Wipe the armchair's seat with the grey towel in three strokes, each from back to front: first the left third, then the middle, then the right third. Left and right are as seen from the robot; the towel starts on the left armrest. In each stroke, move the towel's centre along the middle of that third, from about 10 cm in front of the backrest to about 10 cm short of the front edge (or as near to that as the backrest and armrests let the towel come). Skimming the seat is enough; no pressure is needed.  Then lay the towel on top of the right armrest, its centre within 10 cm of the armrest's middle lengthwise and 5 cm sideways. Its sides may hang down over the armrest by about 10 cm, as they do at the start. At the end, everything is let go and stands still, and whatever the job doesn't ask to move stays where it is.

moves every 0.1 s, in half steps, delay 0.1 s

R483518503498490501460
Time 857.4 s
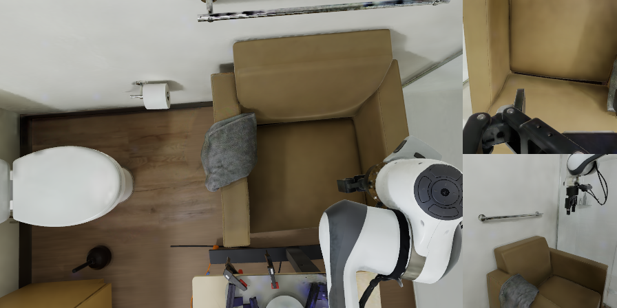C584 R583683254517598506403517485088e547613132

R466538505498478501460
R451554507497468502460
R441564510497464502460
R435568511497460502470
R432570511498458504481
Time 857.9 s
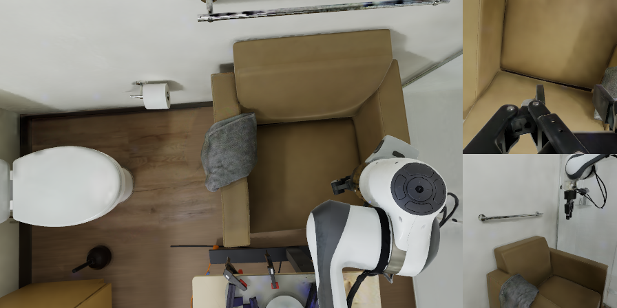C584 R578690254516599505406517472047e547613132

R431572512498456504491
R430572510498456505500
R428572511498456505500
R428572511498456505500
R428572511498454505500
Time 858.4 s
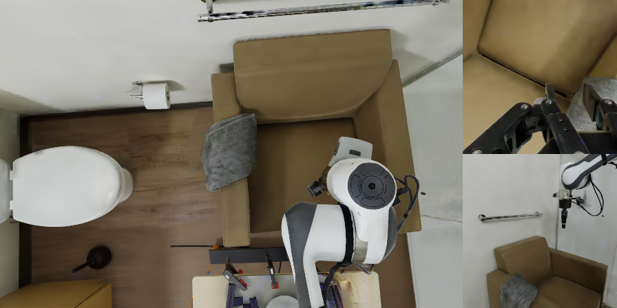C584 R566704256514599506416515448033e546613135

R429574513498454504500
R429574513498454504500
R429574513498456504500
R427574514497456506500
R427574514497456506500
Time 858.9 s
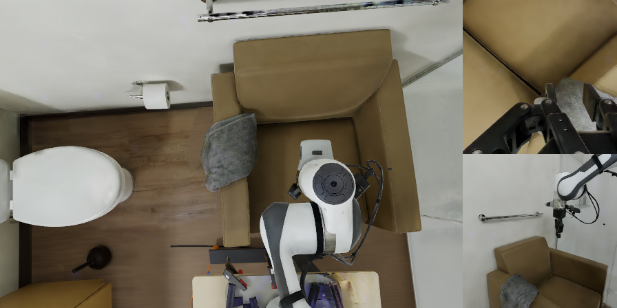C584 R554717257511599507433512426033e546613140

R429572513497454506500
R429572513498454504500
R429574513498456504500
R427574514498456504500
R428574515497456506500
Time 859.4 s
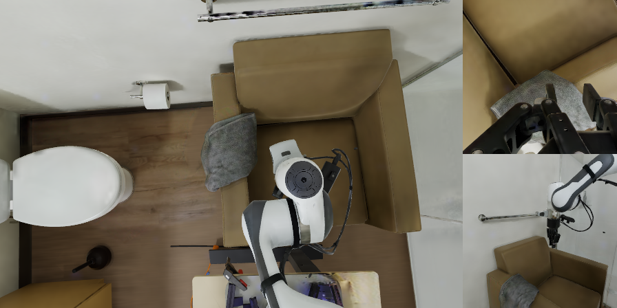C584 R542731259508600506456509411033e544614148

R428574515497456506500
R429574517496456505500
R429574517498456504500
R427574518498456504500
R427572521498456504500
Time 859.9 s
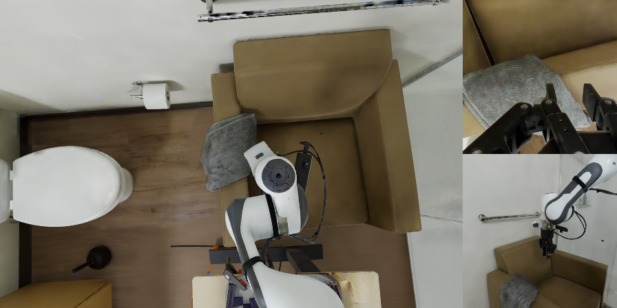C584 R529745259505600504482505402033e540616158

R428572523496456505500
R427572525496456505500
R428574527497456506500
R428574527497456506500
R432576527496460505500
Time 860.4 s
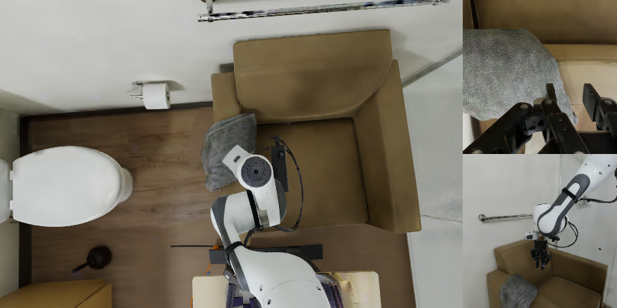C584 R518759260503600502509502400033e535620168

R439574526498464504500
R454554524500474504500
R460550523500478504500
R468544520500482504500
R470540519500484504500
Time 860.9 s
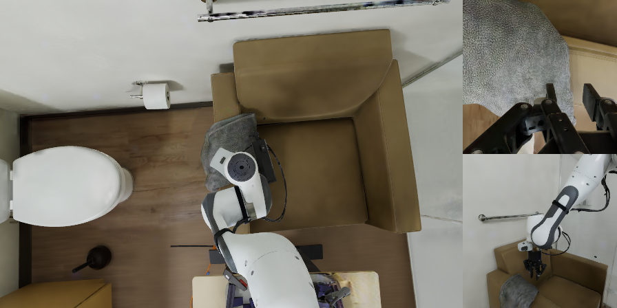C584 R509771262502600500527500404033e532626178

R475530517500488504500
R478526517501490502500
R479522516502492503500
R481520515502492503500
R483520514501492502500
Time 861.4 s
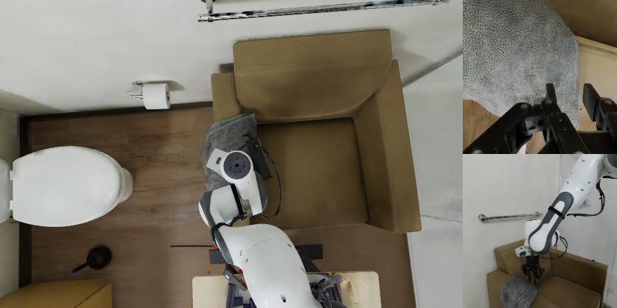C584 R506776262501600499533499406033e530630183

R483520514501492502500
R484520516501492502500
R484520516502492503500
R486516515504494502500
R489510513
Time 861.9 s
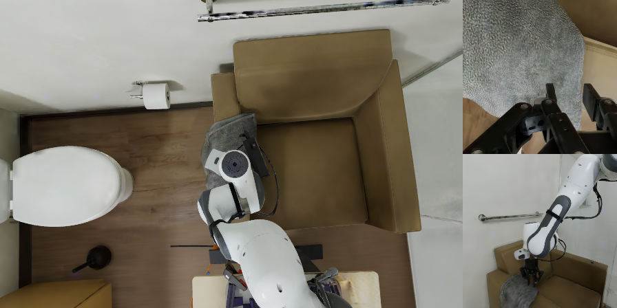C584 R505780262501600499536498407033e529632185

R491504512
R493500511
R493498511
R493498511
R494498510
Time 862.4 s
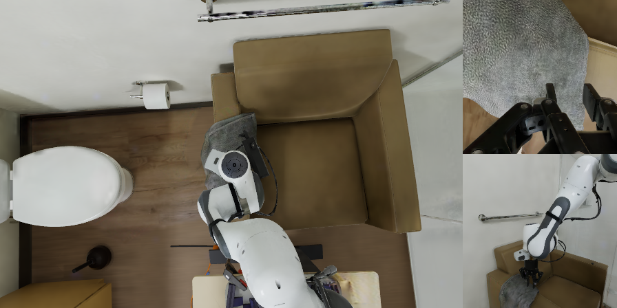C584 R504781263501600499537499407033e529632186

R495500507
R498502504
hold
hold
hold
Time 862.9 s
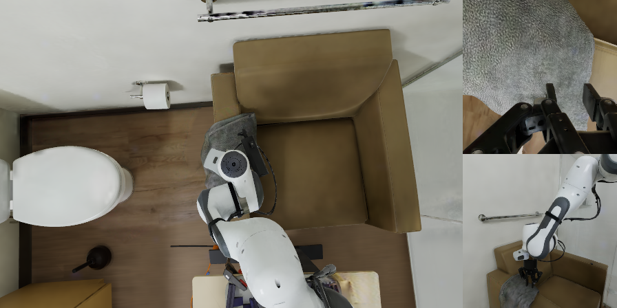C584 R504781264500600500538500408033e529633186

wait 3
R500504500
R499510498
R499512498
R501516497
R501518497
R499514498
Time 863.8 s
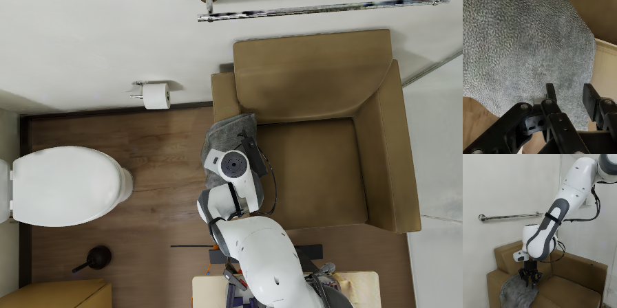C584 R504782264500600500538500408033e529634187

R499516498
R499516498
R500514500
R500516500
R500518500500498500500
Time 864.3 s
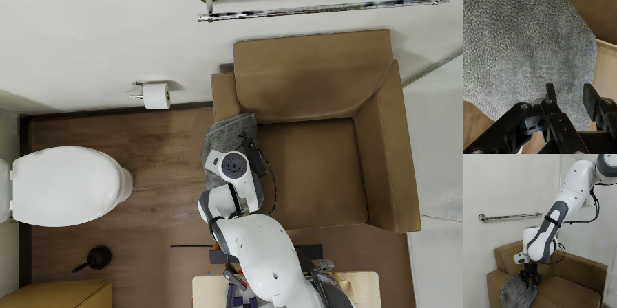C584 R504785263500600500538500407033e528635189

R500516500
R500516500
R500518500
R500518500
R498520501
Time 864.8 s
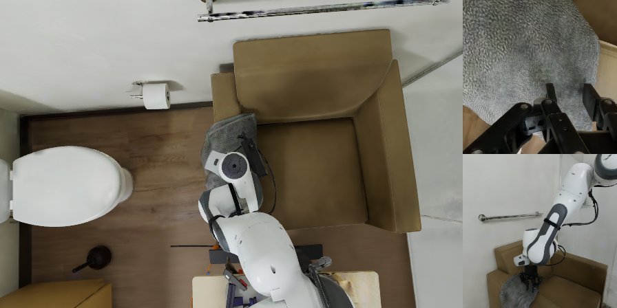C584 R504788263500600500538500408033e528636190

R499522503
R499524503
R499526503
R498530501
R500500500
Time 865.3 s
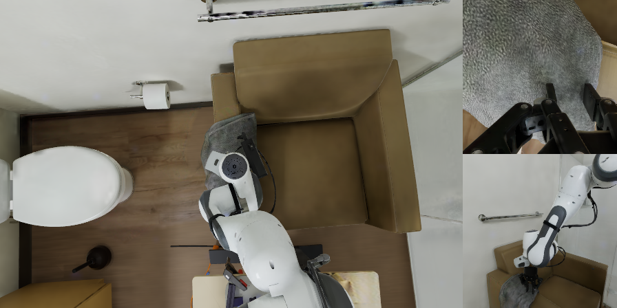C584 R504790263500600500538500408033e528638191

R500500500
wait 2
R500502500
R502504499
R502504499500500500466
R501504497500500500466
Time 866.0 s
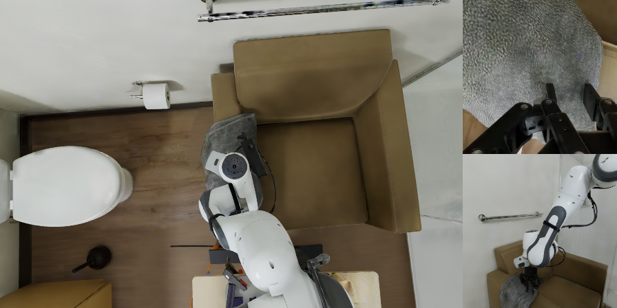C584 R504790264500600500538501408032e528638192

R501504497500500500469
R502506495500500500480
R502508495497500499490
R502508495497500499490
R502508495497500499490
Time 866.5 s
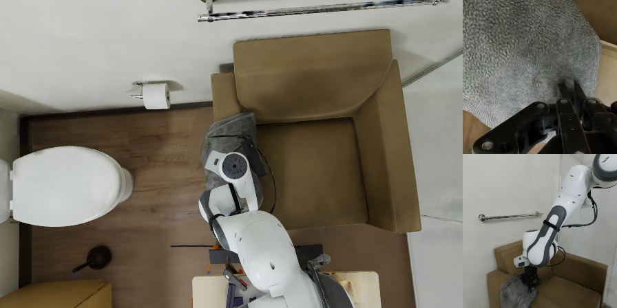C584 R504789264500600501538501408009e528637191

R502508495
R502508495
R502508495
R502508495
R502508495
R502508495
R502508495
R502508495
R502508495
R502508495
R502508495
R502508495
R502480495
R500452496
R500422496
R502398496
R504380495
R508370493500502500490
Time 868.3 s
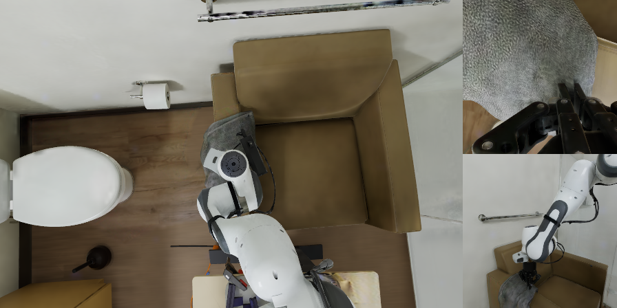C584 R503782265499600501539501408009e529634188

R508366493
R509364492
R510366494497506499490
R511366499498506501490
R507368505498508501490
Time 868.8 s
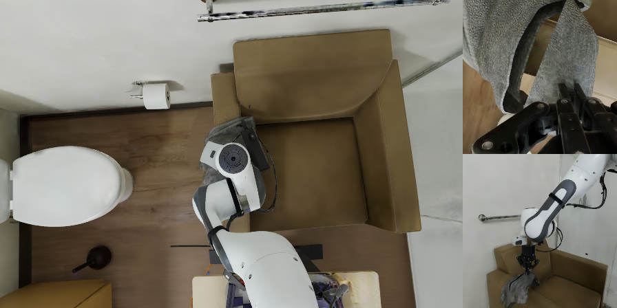C584 R502760269499600503538503408009e532625176

R508370509501510502490
R507374512501510502490
R509378516501510502490
R516388516498512501490
R523396517498512501490
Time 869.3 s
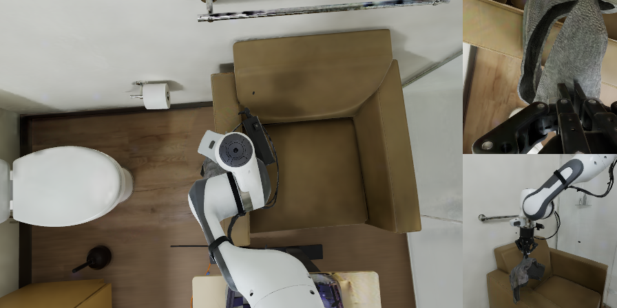C584 R503736274498600506536506407009e535620167

R535410517498512501490
R545422518499510503490
R558436518498508504490
R567448517498506504490
R581462516497504502490
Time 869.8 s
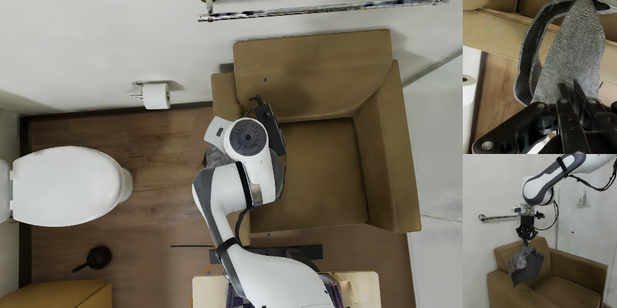C584 R508725279497600507532507406009e537619165

R589472516
R594480516495502503490
R597486517496502505490
R598490518496502505490
R596494519496502505490
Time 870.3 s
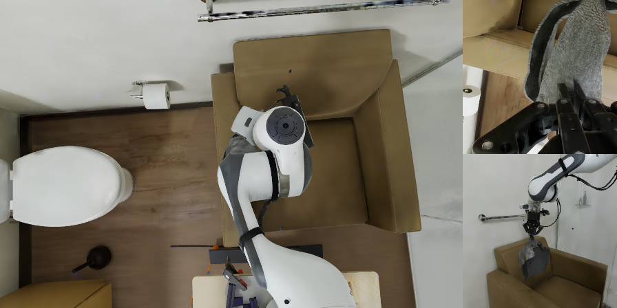C584 R525721284497600507531508405009e540619166

R595496522496502505490
R589500523496502505490
R585504525496500505490
R574512525496500505490
R565520525496500505490
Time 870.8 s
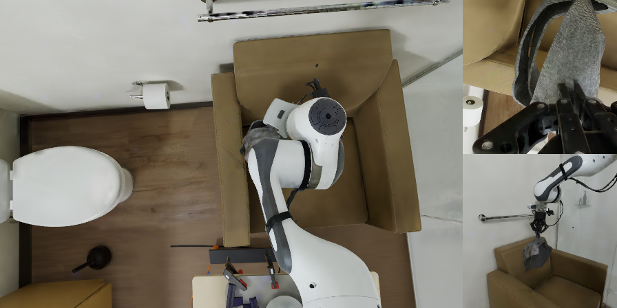C584 R542722288495600507530509405009e543620169

R551532526496500505490
R544542528497502506490
R531554531498502505490
R526564534
R514576536500502504490
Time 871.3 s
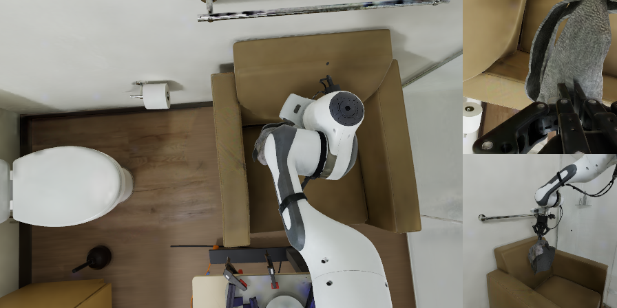C584 R550729292492600506530508405009e545623176

R507584537
R501586538501502506490
R498588538503500505490
R495588540503500505490
R494588538503500505490
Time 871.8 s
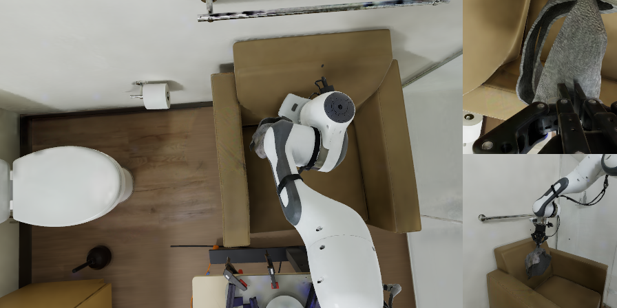C584 R551746297491599506530509405009e546630186

R494588538503502505490
R496588537501502506490
R496588534501502506490
R497588531503502505490
R498590529503502505490
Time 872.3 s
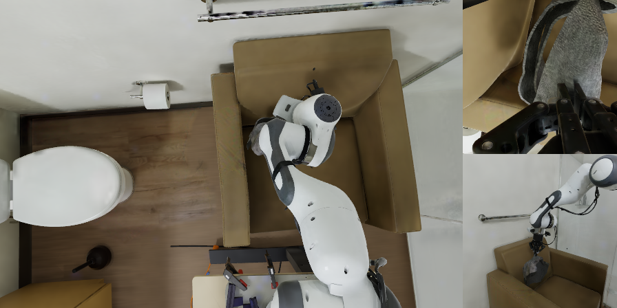C584 R549763302489599507530510405009e547639195

R496590525
R498590517
R498588513
R500582500499500503490
R500576488
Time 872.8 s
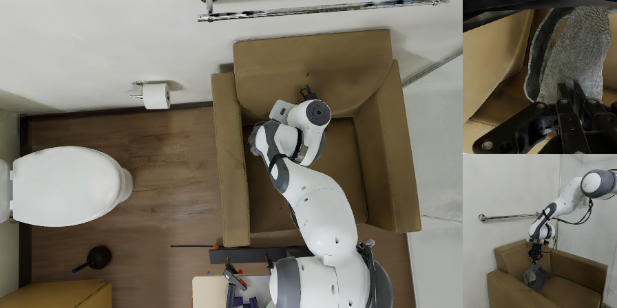C584 R548781304489599507530510405009e548648203

R501568474497500502490
R503560464495500503490
R503554445491500500490
R505546433493500499490
R504536417492500498490
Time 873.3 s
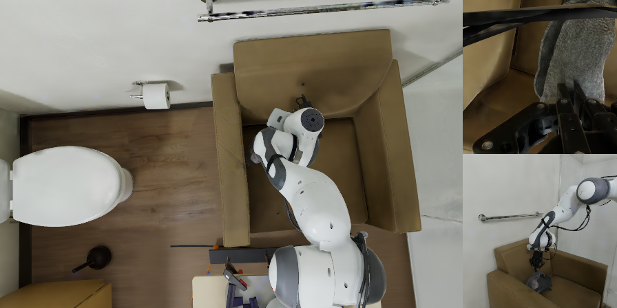C584 R548795298489599504530507405009e548654207

R503528404491500496490
R502520398490500494490
R501512392491500492490
R498506386491498489490
R500504383493500488490
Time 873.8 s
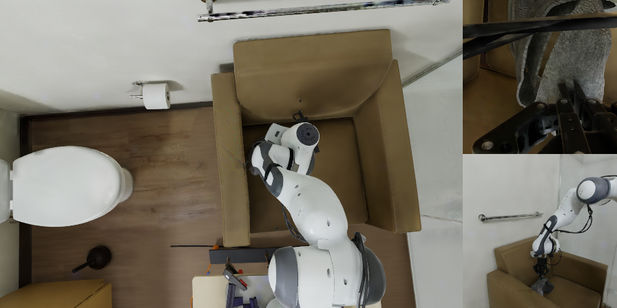C584 R548803284490599498530501405009e548653206

R504502381492500486490
R508498380493502483490
R508494380493502483490
R506490381493502483490
R506486381494502485490
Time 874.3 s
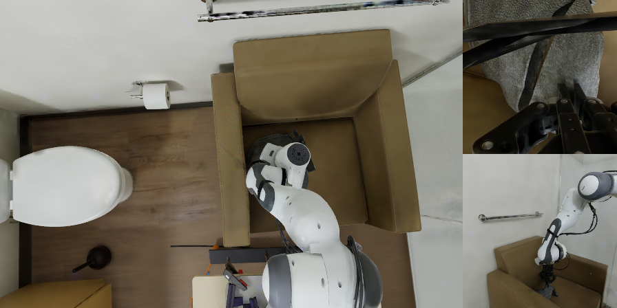C584 R547808266496600494531495405009e544650204

R509484382496502484490
R513480380496502484490
R514476379494502485490
R513474380495502487490
R512470383496504489490
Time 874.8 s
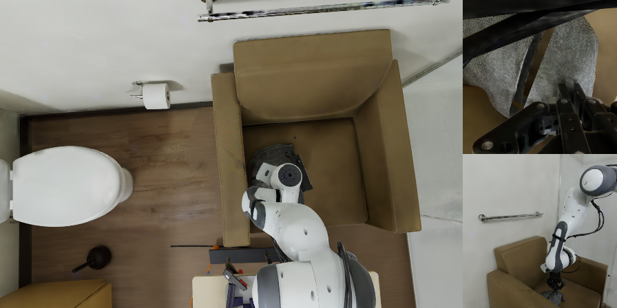C584 R548810247504599490531489406009e539646201

R512470383497504490490
R512470383495502491490
R512470383496502493490
R512470383496502493490
R512472387497504495490
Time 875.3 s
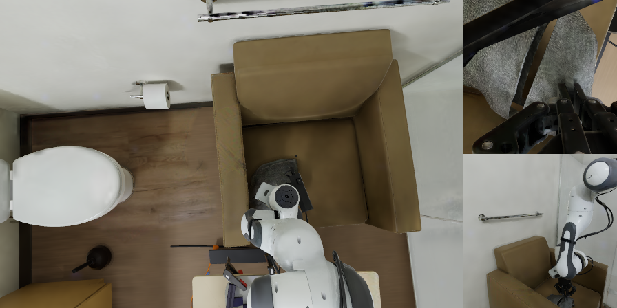C584 R549810229508599487531485406009e536642197

R508472417
R506472425498502497490
R505474435
R503474436498502497490
R503476441
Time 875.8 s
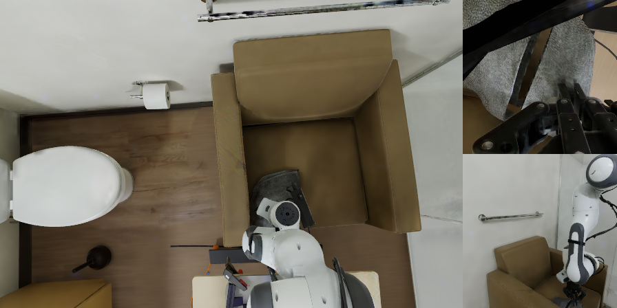C584 R551809215509598485530482406009e536639195

R501476449
R500476456
R501478465
R501478469
R499478470499502498490
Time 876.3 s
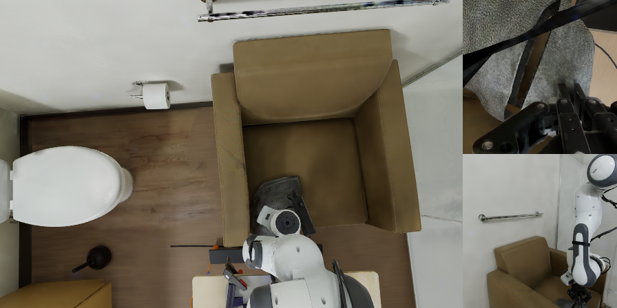C584 R551809208510598484530481407009e536639195

R499478470
R498478469
R499478473
R499478478
R497480483
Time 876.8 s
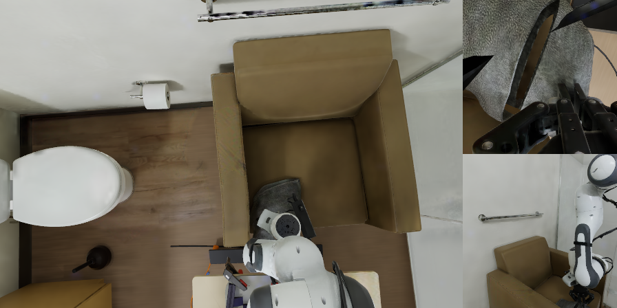C584 R552809205510598483530480407009e536638194

R497480486
R498480488
R498480488
R499482489
R499484494
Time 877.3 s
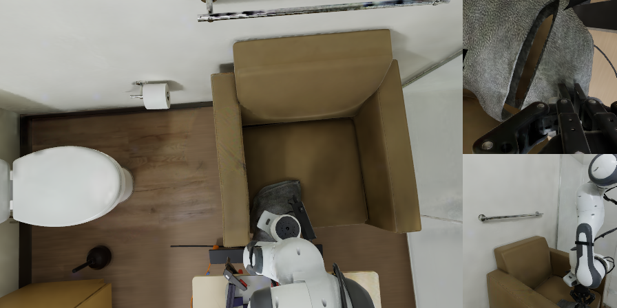C584 R551808204510598483530481407009e536637193

R501490497
hold
hold
R503504501
R500506500
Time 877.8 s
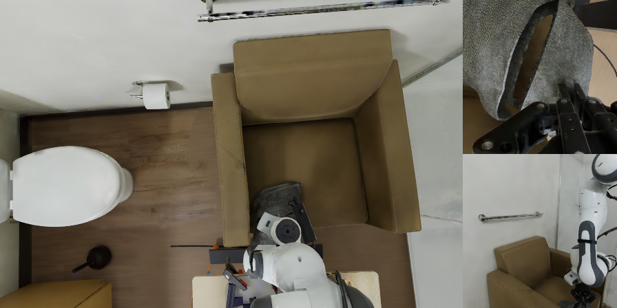C584 R551805203511598484529481406009e536635191

R500506500
R500506500
R500506500
R500506500
R500506500
R500506500
R501506502
R501504502
R499504503
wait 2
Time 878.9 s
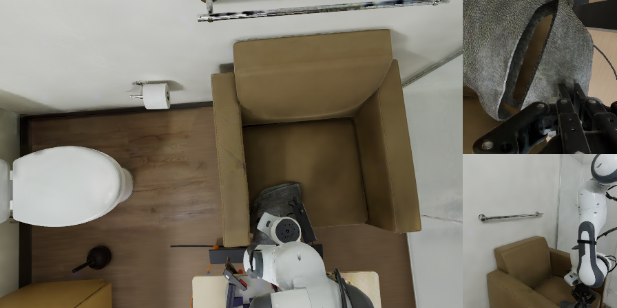C584 R551806203511598483529481406009e536636191

R499476510501500502490
R499450514501500506490
R498428522504500507490
R500408528505500509490
R500398532505500509490
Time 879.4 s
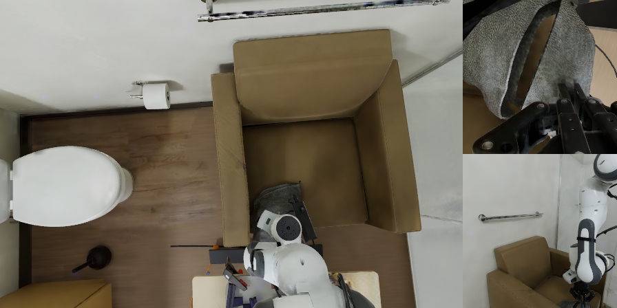C584 R551803206510598483529481406009e537633188

R501392530505500509490
R500392532507498508490
R500394537507498508490
R500400541508498507490
R503406549508498507490
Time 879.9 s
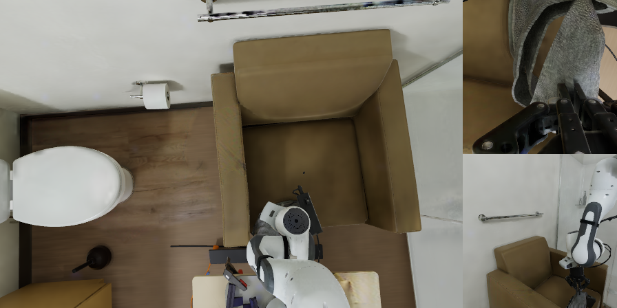C584 R550788214506599485529484406009e540622174

R506416559508498507490
R510424566507496505490
R515436572507496505490
R520446576507496505490
R526456579506498506490
